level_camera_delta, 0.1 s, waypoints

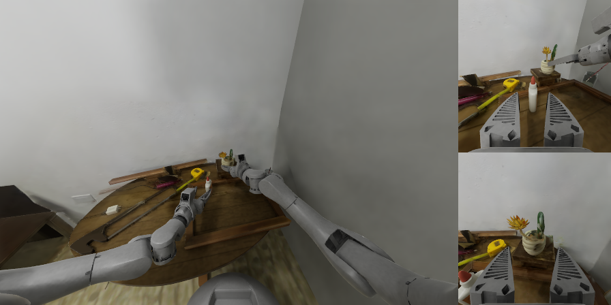R 15 524 666, -29 43 86, 95 0 32, 119. L -147 567 491, 16 34 93, 98 0 -17, 75. Base. Camera 706, 0 54 84, 100 0 0

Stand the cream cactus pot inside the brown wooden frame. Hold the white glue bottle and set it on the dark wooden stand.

R498502506500500500499 L500510505500500500501 B500501499
